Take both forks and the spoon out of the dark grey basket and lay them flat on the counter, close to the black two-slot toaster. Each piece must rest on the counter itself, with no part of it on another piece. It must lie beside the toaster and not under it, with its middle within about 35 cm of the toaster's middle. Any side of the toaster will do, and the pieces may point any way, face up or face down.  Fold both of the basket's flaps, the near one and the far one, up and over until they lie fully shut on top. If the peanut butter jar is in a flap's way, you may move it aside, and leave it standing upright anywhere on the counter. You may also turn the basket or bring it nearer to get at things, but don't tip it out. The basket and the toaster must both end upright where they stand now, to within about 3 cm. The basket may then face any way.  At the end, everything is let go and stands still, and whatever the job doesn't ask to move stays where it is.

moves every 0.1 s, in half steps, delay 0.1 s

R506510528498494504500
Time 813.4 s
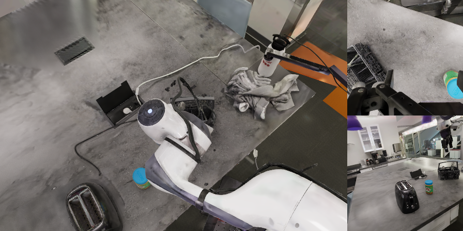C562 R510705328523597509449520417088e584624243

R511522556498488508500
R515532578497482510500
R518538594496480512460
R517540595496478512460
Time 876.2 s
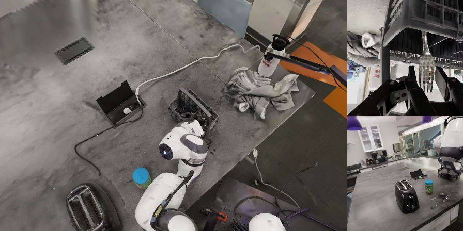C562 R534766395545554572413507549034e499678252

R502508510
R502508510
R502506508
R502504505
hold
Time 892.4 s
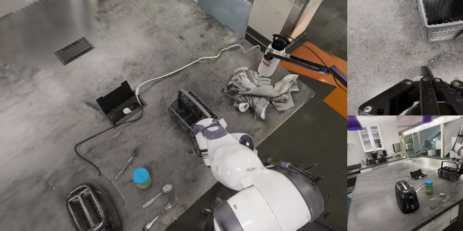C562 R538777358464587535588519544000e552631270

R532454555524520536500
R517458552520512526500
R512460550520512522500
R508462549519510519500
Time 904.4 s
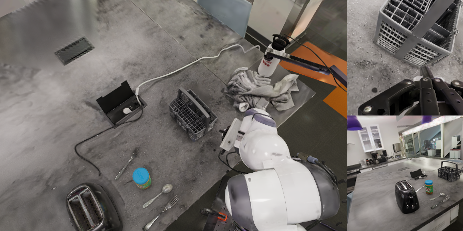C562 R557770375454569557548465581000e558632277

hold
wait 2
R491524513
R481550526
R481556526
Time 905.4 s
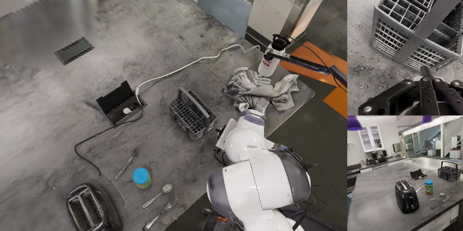C562 R553780381454567558549465580000e547641286

R484584543
R493566546
R502550542
R511530540
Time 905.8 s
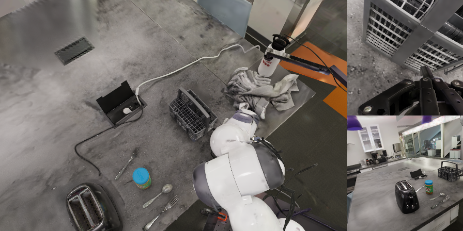C562 R552788386454568558547464580000e541649292

R513516539
R512508536
R513506532
R510506528494500503500
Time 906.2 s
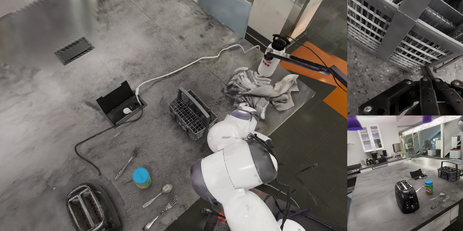C562 R556790393456567559548462579000e540654296

R508506527494500503500
R509502530494500503500
R509500530494500503500
R513490532494498503500
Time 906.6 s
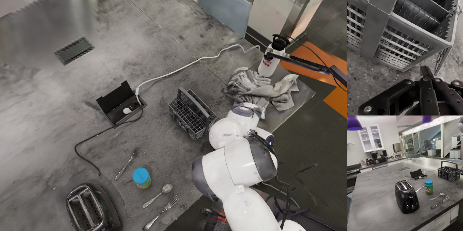C562 R559789397456567560549462579000e541655298

R516480534492498502500
R516464534492498502500
R517448532494500503500
R509434521494500503500
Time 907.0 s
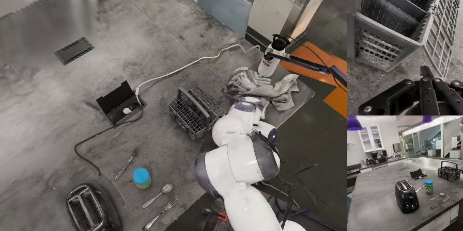C562 R562785403456567559548462579000e543655300

R500422509494500503500
R486414492494500503500
R475408480495502502500
R457418461495502502500
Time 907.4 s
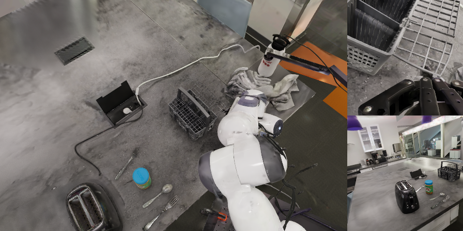C562 R564776407455567559547462580000e546652298

R442428444495502502500
R443452438492502502500
R452468441492502502500
R466480448493502501500
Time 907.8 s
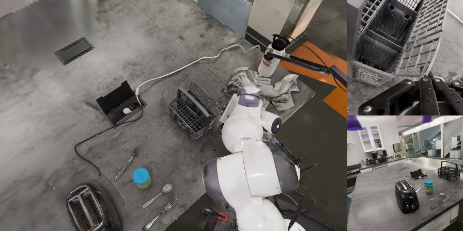C562 R557767403455567559548462579000e548644290

R476486456493502501500
R480488460493502501500
R480490465
R480488465
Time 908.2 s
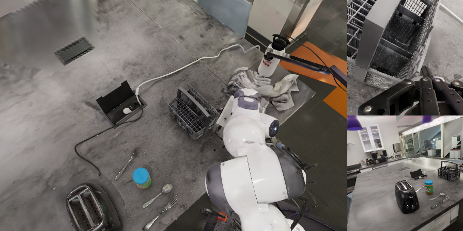C562 R555766400454567558548463580000e549641287

R483490468
R487490473
R490490476
R492490480
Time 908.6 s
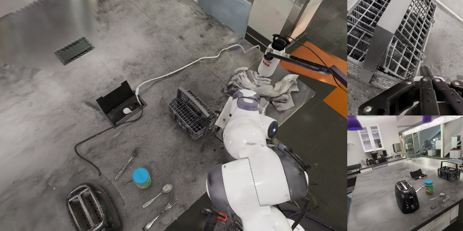C562 R553765399454567558548464580000e549640286

R492492480
R492492480
R493492483
R494494486
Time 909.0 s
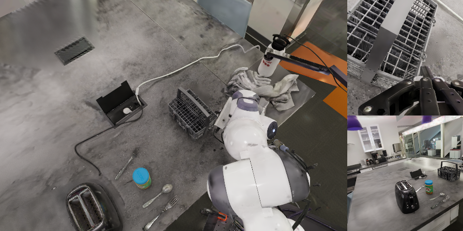C562 R553765397455568558548464580000e550639284

R498496492
hold
hold
R503502504
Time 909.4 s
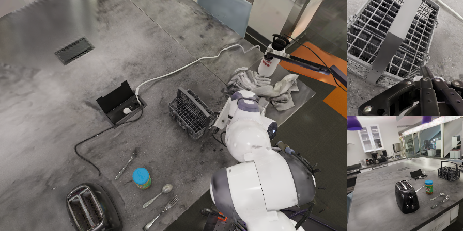C562 R552764396455568557549465580000e551638283

R503502504
R503502504
R503502504
R503502504
R501502503
R500502504
R500502504
R517476482
R531450460
R520424433502500501540
R500404411503500504540
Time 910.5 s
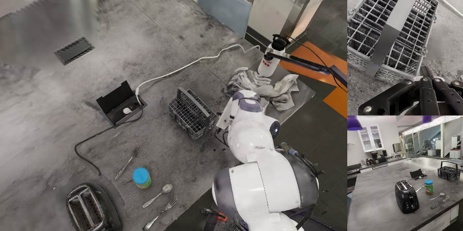C562 R556762394457570557548464580002e554636281

R467398396502498508540
R444398388503498511540
R431402386502496513540
R427404386502496513540
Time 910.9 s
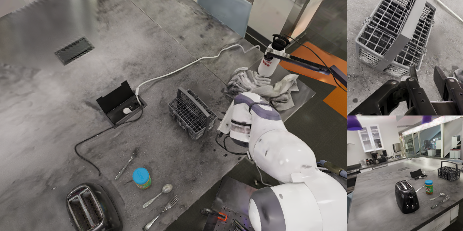C562 R555750384460571557548463580035e571627268

R446428414503496511540
R465450443503496511540
R485474465502496508531
R493490478501498503522
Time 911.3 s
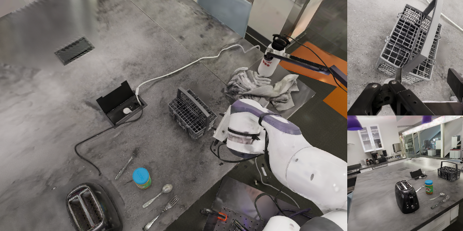C562 R547741374456569558549464579071e589625256

R497498485500498500513
R497500489
R498500492
R498498495
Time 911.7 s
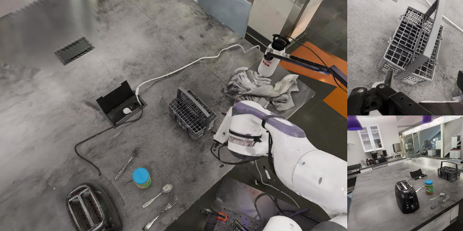C562 R547740372455569557549465580089e592626255

hold
hold
hold
hold
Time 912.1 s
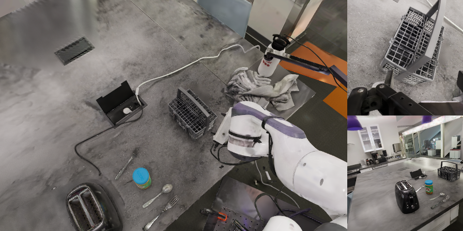C562 R547740371455568557549465580089e592626254

hold
hold
hold
hold
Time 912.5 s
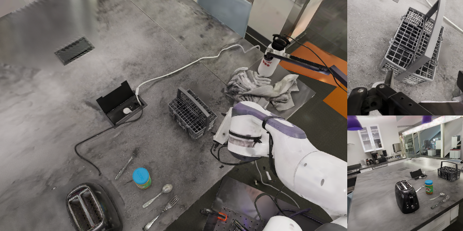C562 R547740371455568558549465580089e592626254

hold
hold
hold
hold
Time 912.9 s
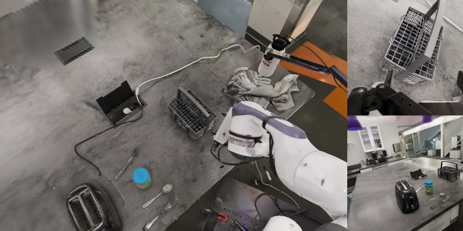C562 R547740371455568558549465580089e592626254

hold
hold
hold
hold
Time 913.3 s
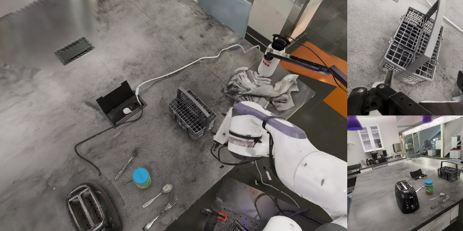C562 R547740371455568558549465580089e592626254

done
